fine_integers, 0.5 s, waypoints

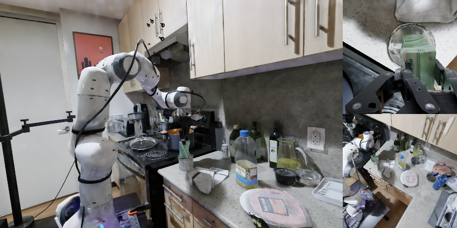R 522 241 175, -3 -1 -100, -74 -67 3, 36. Camera 30 -665 465, 41 91 -10, 91 -42 -7
52220,24078,17481,28507,-12700,-360,3608

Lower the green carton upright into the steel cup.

52323,23952,11183,28753,-12662,-35,3603
